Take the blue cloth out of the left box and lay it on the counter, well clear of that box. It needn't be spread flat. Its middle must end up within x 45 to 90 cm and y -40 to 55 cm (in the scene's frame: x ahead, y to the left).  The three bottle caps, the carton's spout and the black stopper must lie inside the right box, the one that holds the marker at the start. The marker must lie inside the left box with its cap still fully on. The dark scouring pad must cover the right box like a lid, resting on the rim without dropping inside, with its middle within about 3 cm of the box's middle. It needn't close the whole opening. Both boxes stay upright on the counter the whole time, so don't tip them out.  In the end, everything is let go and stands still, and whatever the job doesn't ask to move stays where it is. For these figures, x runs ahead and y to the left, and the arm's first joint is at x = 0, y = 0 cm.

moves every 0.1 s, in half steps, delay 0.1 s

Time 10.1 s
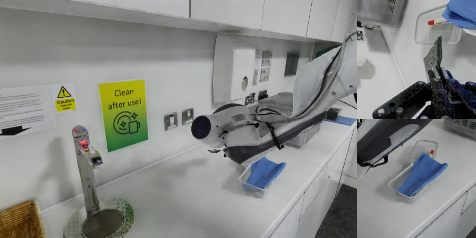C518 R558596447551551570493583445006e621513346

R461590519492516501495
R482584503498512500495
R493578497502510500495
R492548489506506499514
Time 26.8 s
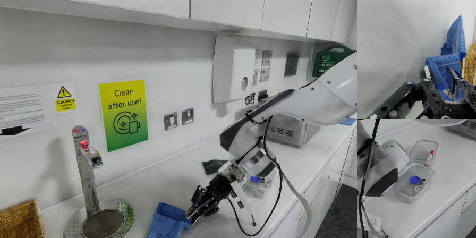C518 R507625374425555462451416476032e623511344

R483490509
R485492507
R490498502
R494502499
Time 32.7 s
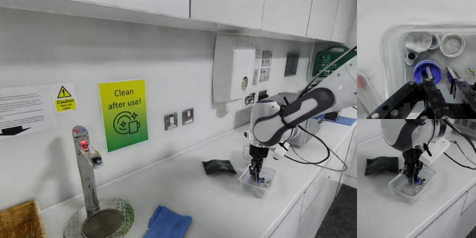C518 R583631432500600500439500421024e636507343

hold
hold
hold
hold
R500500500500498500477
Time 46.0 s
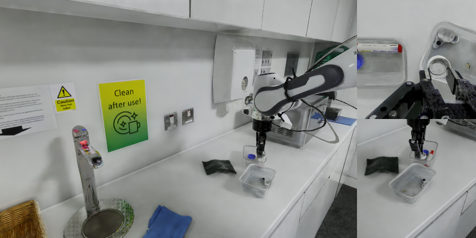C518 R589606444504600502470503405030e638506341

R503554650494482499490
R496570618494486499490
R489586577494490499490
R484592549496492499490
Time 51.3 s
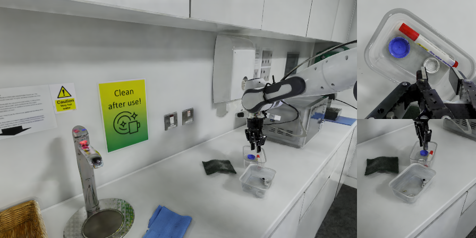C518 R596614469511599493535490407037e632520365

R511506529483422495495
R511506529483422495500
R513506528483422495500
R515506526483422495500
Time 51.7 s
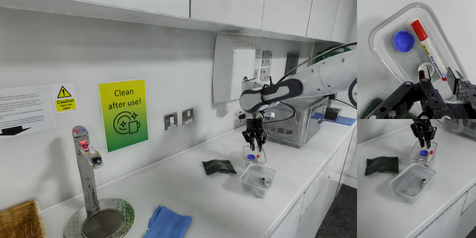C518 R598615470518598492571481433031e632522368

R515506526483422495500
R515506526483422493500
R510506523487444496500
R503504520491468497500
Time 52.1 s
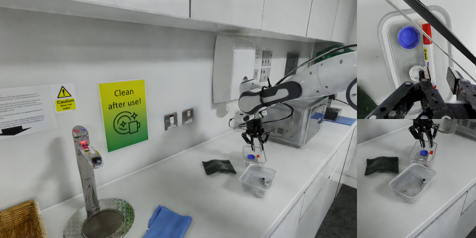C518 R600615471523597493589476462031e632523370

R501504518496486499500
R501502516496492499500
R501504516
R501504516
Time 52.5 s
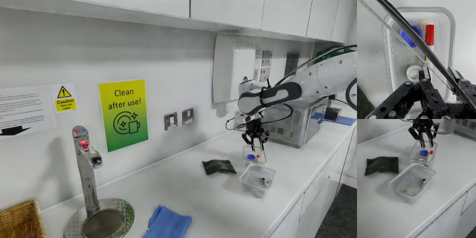C518 R600615472524597493592475471031e632524370

R499504516
R498502514
R497500509
R497496505
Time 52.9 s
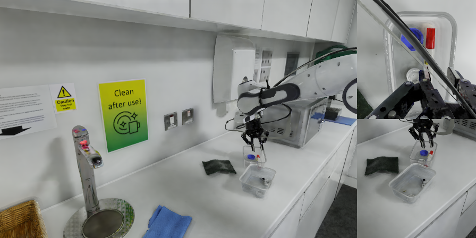C518 R601616474525597492592474472031e632526372

R498496500
R500496498
hold
R501500496
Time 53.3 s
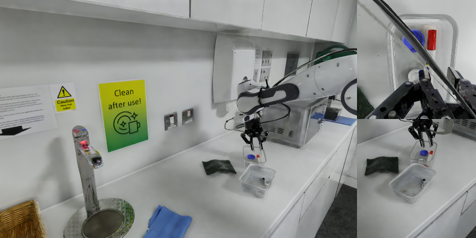C518 R600616474525597491592474472031e632526373

R501500496
R501500496
R501500496
R501500496
R501500496
R501500496
R501500496
R501500496
R501500496
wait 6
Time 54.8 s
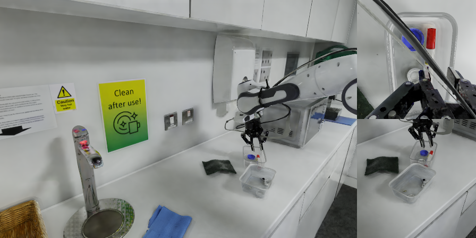C518 R600616474525597492592474472031e632526373

hold
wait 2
R501522504
R503544504
R505558503
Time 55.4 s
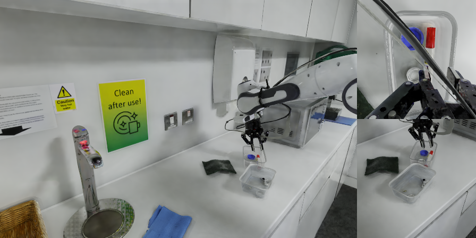C518 R600616473525596491592474473031e632526373

R507564505
R507560507
R508554509
R504538510
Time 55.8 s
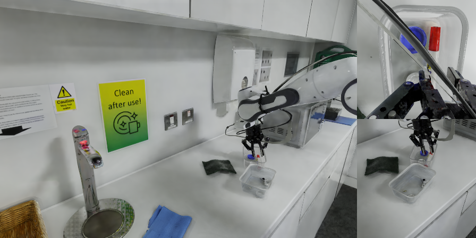C518 R602624472525596491593473474031e632526373

R502524512
R500514512
R498510513
R498510513
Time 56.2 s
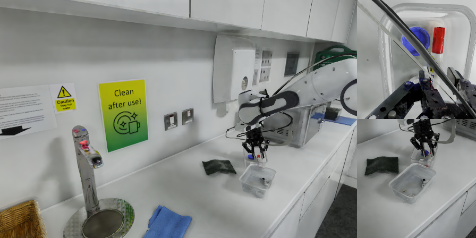C518 R602627472525596491593473474031e632527373

R498510513
R500510512
R499508508
R499504506
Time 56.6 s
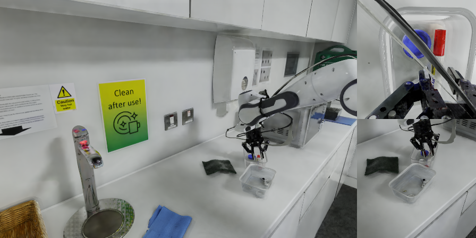C518 R602627472525596492592474473031e632527374

R499500504
R497498505
R497498505
R496498503
R498498502
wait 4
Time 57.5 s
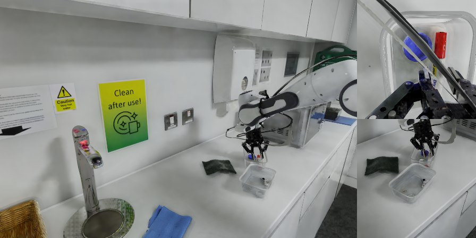C518 R602628473525597492592474472031e632528374

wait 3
R500506498
R500512498
R500516498
R498516500
R494512501
R492508503
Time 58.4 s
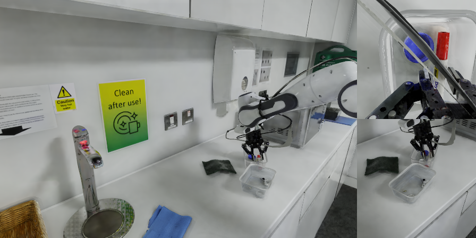C518 R602630473525596491592474472031e632528375

R493504505502500502470
R495502505502500502470
R497500505502500500472
R496500503502500500482
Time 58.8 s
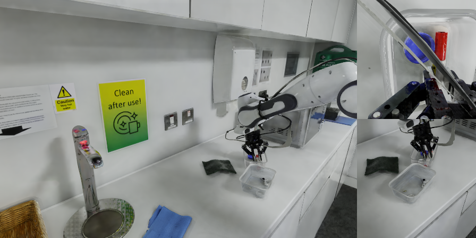C518 R602630473525596491592474472018e632529375

R496500503502500500484
R496500503502500502484
R496500503502500500484
hold
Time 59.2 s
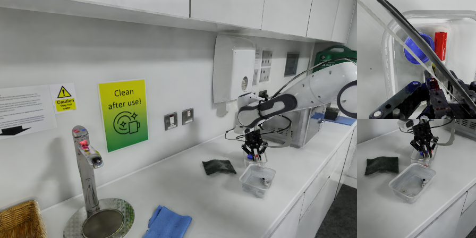C518 R601630474525597492593474472016e631529375

hold
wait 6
R496468501
R492436503
R482392491500502502490
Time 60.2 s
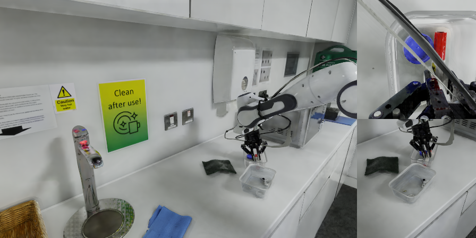C518 R601629474525597493593474472016e631528375

R475356474
R464372421503512518490
R454402374510522533490
R459444332513528542490
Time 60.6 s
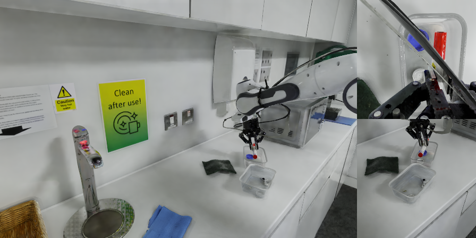C518 R595613473520598496593480469016e632523369

R471474308518530544490
R485492292518532544490
R491502282520534543490
R499524303519532539490
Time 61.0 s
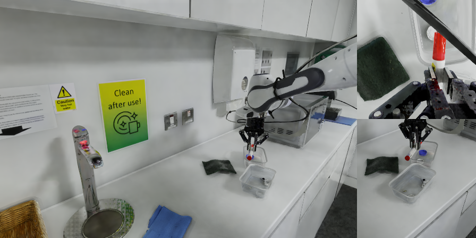C518 R584608453497600503589505455016e637509349

R504542331518528533490
R510566383514520522490
R511582423508512511490
R509590460505508505490
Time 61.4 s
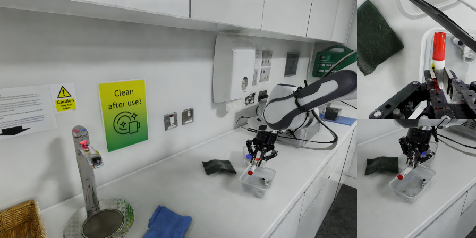C518 R582616431481597513581523446016e641503330

R503594481
R493574495
R486554502
R483532505
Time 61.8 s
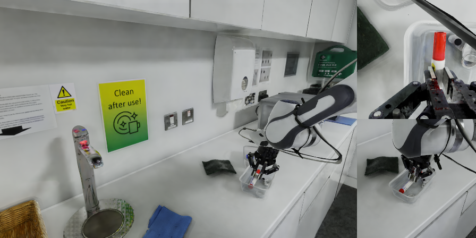C518 R582626430481597514580524445016e640504332

R483516507
R487506506498502502514
R490502504498500502506
R494502501498500500506
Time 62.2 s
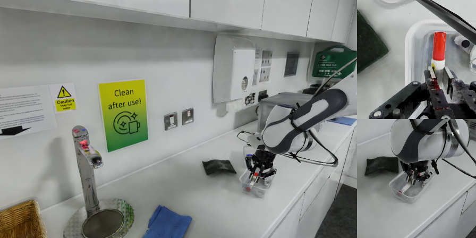C518 R580630431480597514580524445020e639504336

R496500499
R496500499
R497500496
R497500496
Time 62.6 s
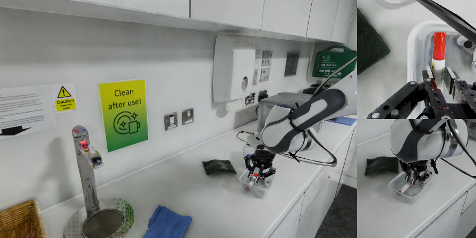C518 R580630431480597514580524445022e638505336

hold
hold
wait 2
R503462495
R505426491
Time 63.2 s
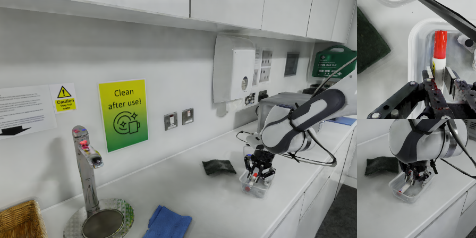C518 R579630431480597514580524445022e638504336

R505406483497516496500
R508398474498530490500
R511426472497550482500
R511454472494564477500
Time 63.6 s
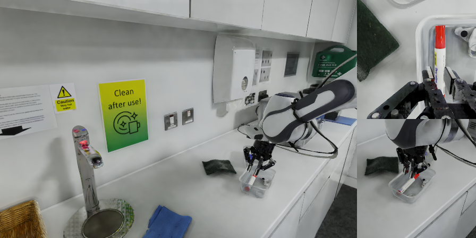C518 R578617430485598514573521435022e640503330

R510480476492574475500
R509492482491580473500
R508498488491582473500
R505500491491582473500
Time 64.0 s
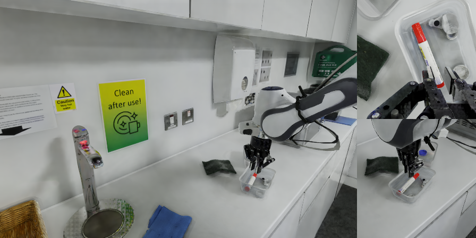C518 R579615425501599512549510413022e639503328

R501504494491582473500
R497506494489582473500
R495506493489582473500
R490506491489580473500
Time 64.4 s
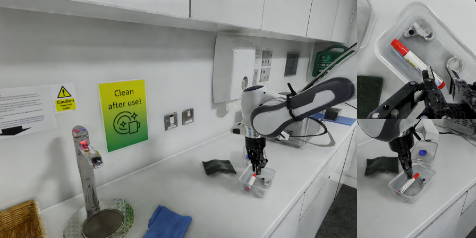C518 R580615422518598503508502400022e637504334

R488506492489580471500
R488506490489580471500
R488506492491580471495
R488508492491580471495
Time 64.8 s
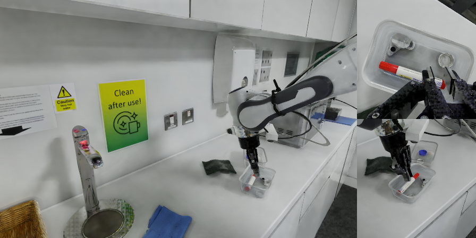C518 R579615419530594486461498408021e632508345

R491506495492556479500
R489504498494532489500
R492502499495516495500
R493498495496508499500
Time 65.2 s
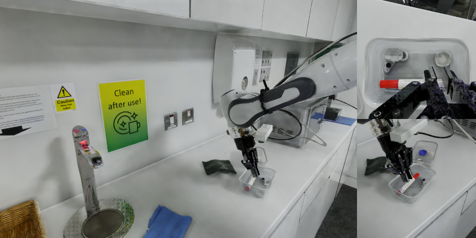C518 R578616419534591477442501419017e630512351

R495496495
R495496493
R497498494
hold
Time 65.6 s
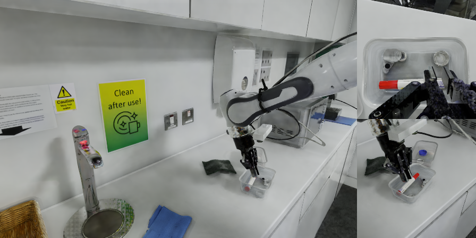C518 R578616419534591475440500420017e629512352

hold
hold
hold
hold
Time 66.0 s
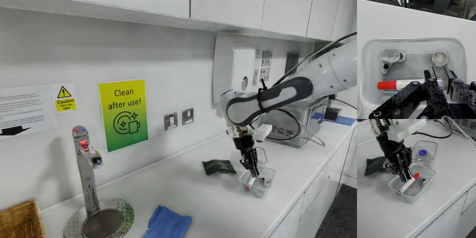C518 R578616418534591474440500420017e629512352

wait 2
R514520485
R529540471
R537558467
R537570469
R529570479
R520568486507498503500
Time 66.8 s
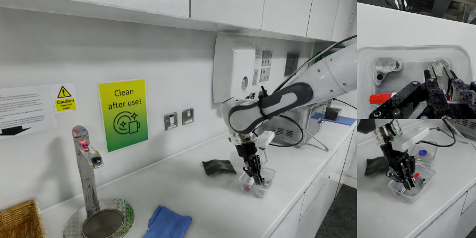C518 R581623415535589472440499420017e629513352

R513548494507498503500
R508530499507498503500
R506518501507498503500
R505510503507498503500
